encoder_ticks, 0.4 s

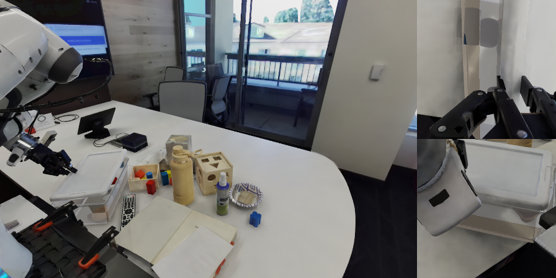R joints 13 61 51 -114 -83 91 -103, 352 340 137, 41 -57 -72, 41 -59 70, 25. Camera -10 -539 653, 78 45 -44, 49 -87 -1
2191,2742,2628,755,1098,3080,878,25

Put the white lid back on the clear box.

2166,2740,2632,714,1090,3107,897,0
